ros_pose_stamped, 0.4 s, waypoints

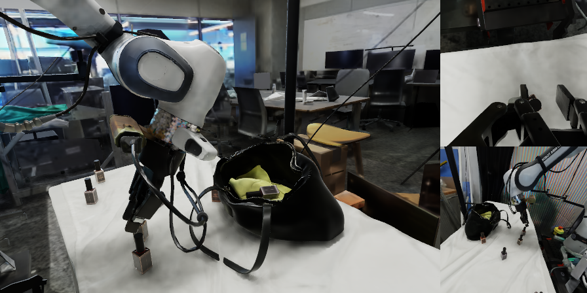R 398 -21 116, -51 9 -85, 15 99 2, 37. Camera 317 -473 397, 51 80 -32, 83 -55 -4
pose: {position: {x: 0.3984, y: -0.0206, z: 0.1164}, orientation: {x: -0.068, y: -0.960, z: -0.030, w: 0.269}}
gripper: {position: 0.0368}

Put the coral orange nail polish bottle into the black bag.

pose: {position: {x: 0.4066, y: -0.0226, z: 0.1030}, orientation: {x: -0.080, y: -0.963, z: -0.022, w: 0.258}}
gripper: {position: 0.0372}
